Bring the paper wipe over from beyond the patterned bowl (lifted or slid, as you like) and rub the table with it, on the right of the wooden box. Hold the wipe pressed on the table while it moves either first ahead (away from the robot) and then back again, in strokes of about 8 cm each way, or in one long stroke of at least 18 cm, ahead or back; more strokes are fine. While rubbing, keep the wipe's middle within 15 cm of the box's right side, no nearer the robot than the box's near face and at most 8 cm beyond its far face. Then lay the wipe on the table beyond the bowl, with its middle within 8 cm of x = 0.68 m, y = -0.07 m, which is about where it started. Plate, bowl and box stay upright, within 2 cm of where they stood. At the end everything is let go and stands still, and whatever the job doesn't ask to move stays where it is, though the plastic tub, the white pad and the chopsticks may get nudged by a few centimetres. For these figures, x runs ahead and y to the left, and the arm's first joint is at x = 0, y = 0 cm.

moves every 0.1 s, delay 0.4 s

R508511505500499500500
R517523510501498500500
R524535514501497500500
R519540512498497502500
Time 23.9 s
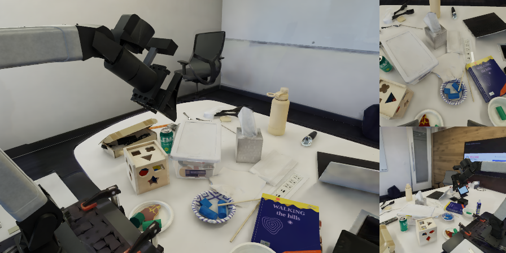C526 R482565399554567551570499428074

R518549513497495503500
R518548515498494502500
R523550516499494502500
R517544512498495502500
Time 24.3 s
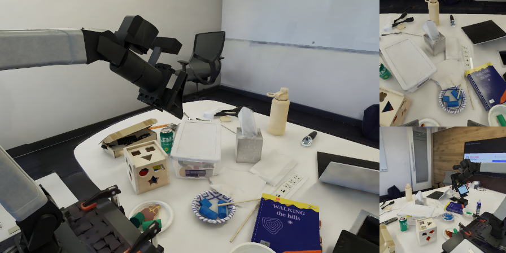C526 R488566401556563554569499428074

R517544513498494502495
R517545514499494502495
R521551515499494502500
R515548510498495503500
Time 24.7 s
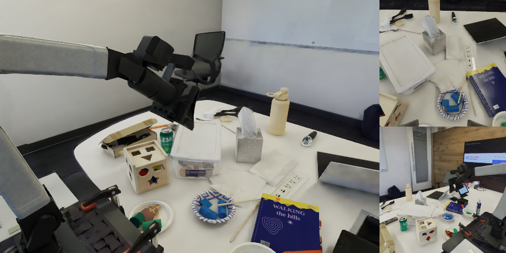C526 R495578406555563555571499430074

R513548509498495503500
R515546511499494502500
R520551513499494502500
R514547509498495503500
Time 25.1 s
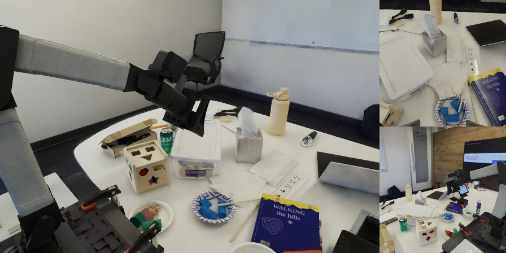C526 R502586410554562557573499432069

R514545509498495502500
R517541513500494501500
R522544516501494500500
R517538512500495501500
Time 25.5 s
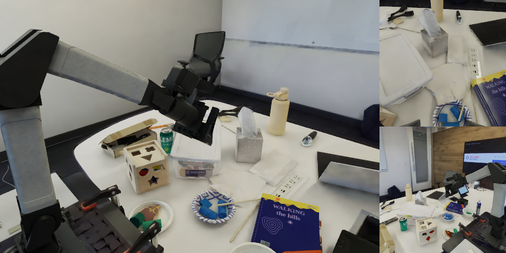C526 R508597414552563558575500434069

R518535512500495500495
R521532515501494499495
R527537518502494498500
R519535512501495500500
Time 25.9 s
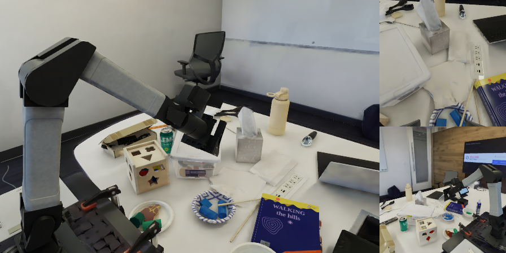C526 R513606417550563560577500436069

R516540510500495501500
R517540512500494501500
R523543516501494500500
R515538510500495501500
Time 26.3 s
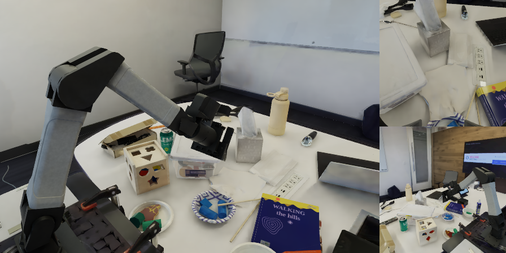C526 R521613421549561562579500438064

R513541508499495502500
R515543509500495502500
R520545513500494501500
R513543508499495501500
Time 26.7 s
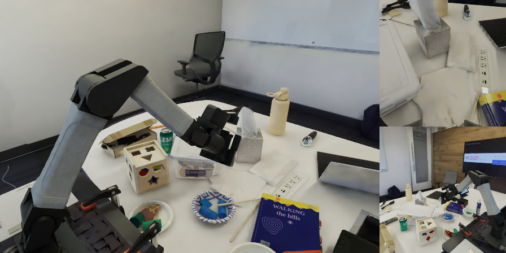C526 R528622426548559565580500440064

R508542504498495502494
R505538504499496502494
R507534505499496502500
R505534503499496502500
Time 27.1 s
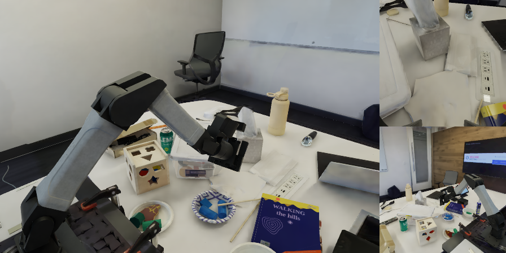C526 R535630430547558567582500443064

R503533501499496503500
R500532499498497504500
R498532498498497504500
R497532498498497504500
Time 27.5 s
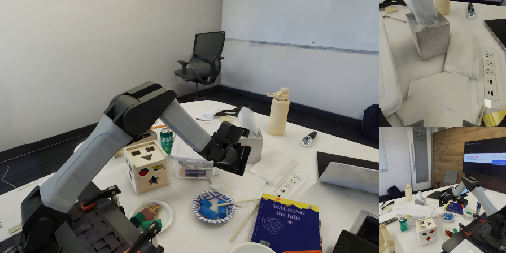C526 R539636433546557568583499445057

R496533497497497504500
R497534497497497504500
R495532496497497504500
R493530495497498505500
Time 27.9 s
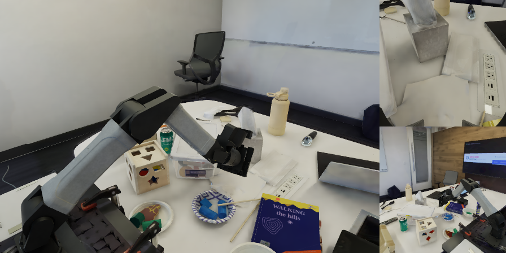C526 R542638434546556569584499445057

R491529493497498505500
R491528493497498505500
R491528493497498505500
R491528493497498505500
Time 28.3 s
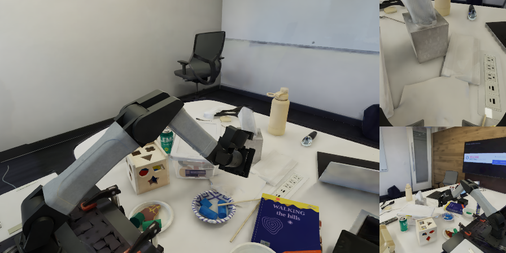C526 R543639435546555570584499446057

R492525494497498504500
R494517496498499503500
R497506498
R498499500
hold
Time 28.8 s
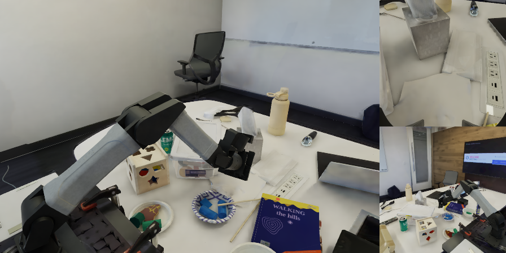C526 R542645434543558569585500447057

hold
hold
hold
hold
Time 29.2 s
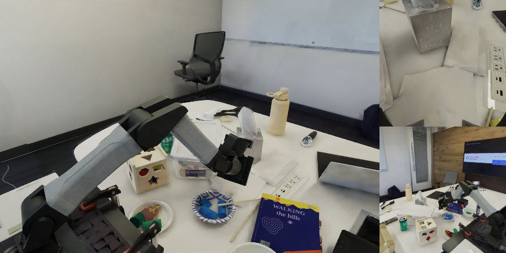C526 R541647434542559569585501447057

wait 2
R502507503
R504516505
R506524508
R507533509
R503529506
R503527505
R505522507
R507519509
R504516507
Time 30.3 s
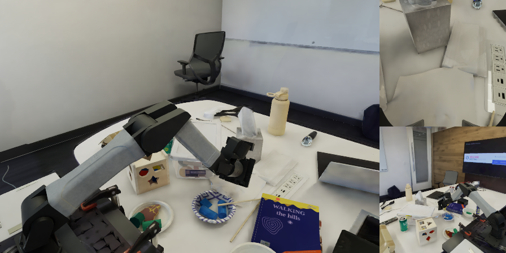C526 R543653435542559569585501447057

R501517505
R500517505
R501517506
R500518506
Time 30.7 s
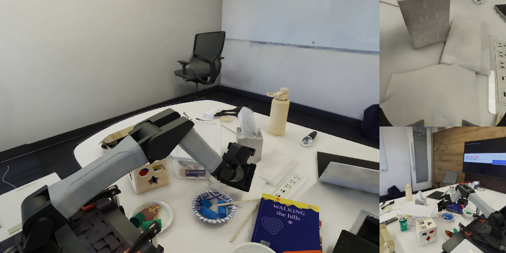C526 R545657436542558569585501447057

R500519506
R499519506
R498516505
R496514504
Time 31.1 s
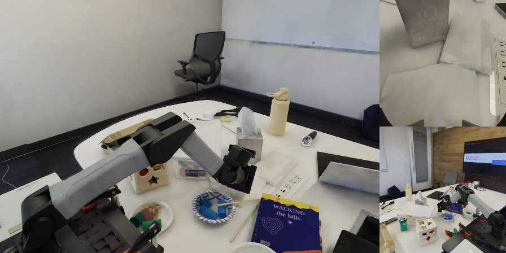C526 R546659437543558570585501447057

R496512503
R496511503
R496511503
R497511503
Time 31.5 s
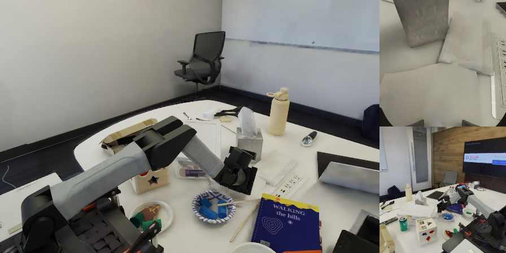C526 R547661438543558570585500448057

R497510502
R497507500
R499504498
R499504498
R499504498
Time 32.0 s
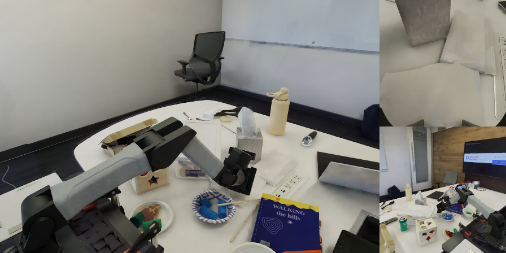C526 R546663439542558570586501448057

R499504498
R499504498
R499503499
R499503498
R499503498
